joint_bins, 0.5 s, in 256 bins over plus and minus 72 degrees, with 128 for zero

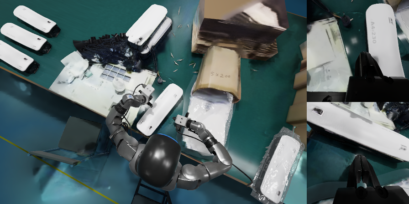R joints -63 -57 74 -4 39 0 32, 255 -10 67, 6 78 -62, 98 8 19, 0. L joints -38 59 -4 -11 -94 75 33, 313 172 96, 56 -27 -78, -30 -95 11, 0. Camera 72 48 917, 25 12 -96, 42 -91 0

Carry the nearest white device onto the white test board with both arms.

128 142 130 139 124 129 125 0 131 120 113 137 154 118 112 0
